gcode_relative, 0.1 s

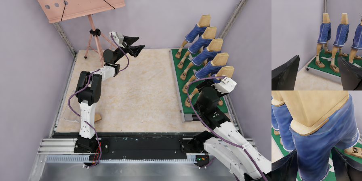R 266 -346 245, 78 -62 -6, -61 -75 -27, 59. L 525 18 304, 40 -80 45, -90 -44 0, 69. Camera -117 19 860, 50 3 -87, 0 -100 -4

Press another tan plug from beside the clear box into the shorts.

T1 G91 G1 X0.0 Y0.0 Z0.0 A0.0 B0.0 C0.0 S18.1
